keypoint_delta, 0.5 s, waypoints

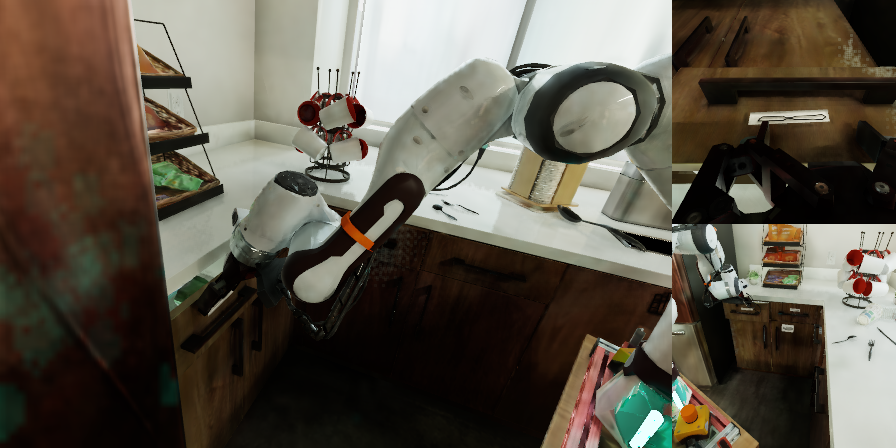R -199 462 552, -46 87 17, -34 1 -94, 88. Camera 389, 5 42 91, 99 -12 0

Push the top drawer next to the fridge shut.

R449508523490496497495495504
